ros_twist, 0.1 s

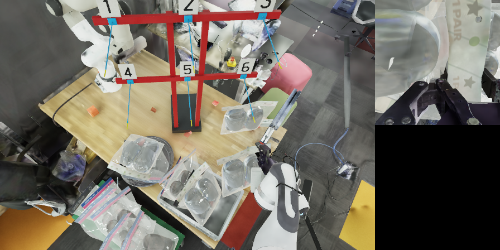R 563 -280 449, 91 1 -41, 41 4 91, 47. Camera 190 140 1439, 49 -12 -86, -22 -98 1

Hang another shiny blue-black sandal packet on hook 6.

twist: {linear: {x: 0.060, y: -0.145, z: 0.138}, angular: {x: 0.03, y: -0.27, z: -0.33}}
gripper: {position: 0.006}
